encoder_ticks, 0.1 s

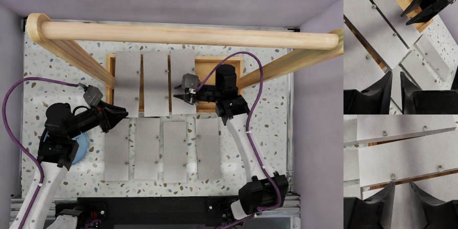R joints 10 121 92 -20 -61 -44, 464 -82 126, 15 92 -36, 98 -18 -5, 22. L joints -10 96 64 1 48 -12, 396 102 178, 44 -83 -35, -61 -56 56, 14. Camera 378 -20 900, 1 -6 -100, -2 -100 5
2157,3428,3091,1819,1348,1552,22,1935,3141,2772,2057,2589,1908,14

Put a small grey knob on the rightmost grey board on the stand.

2151,3398,3177,1663,1483,1531,22,1981,3061,2736,1931,2501,1737,14
